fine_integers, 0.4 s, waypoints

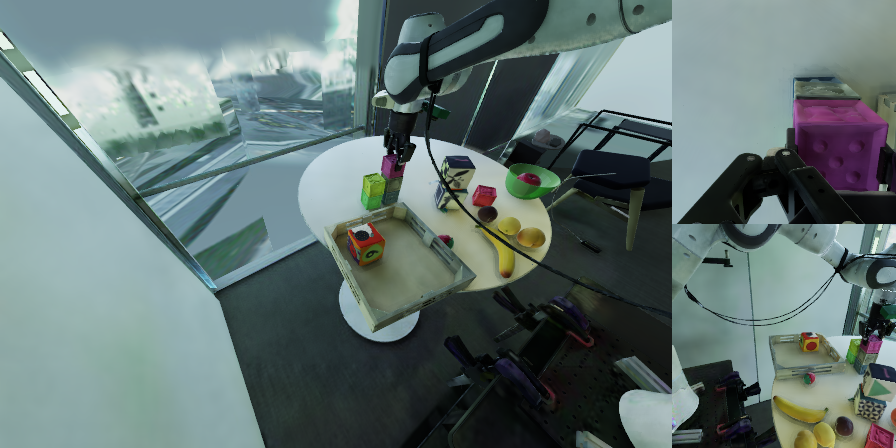R 738 -46 146, 0 0 -100, -97 23 0, 50. Camera 311 446 516, 59 -37 -72, -54 -84 -1
73778,-4608,14638,19480,-24626,77,5016

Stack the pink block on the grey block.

73783,-4577,14641,19478,-24627,79,8051
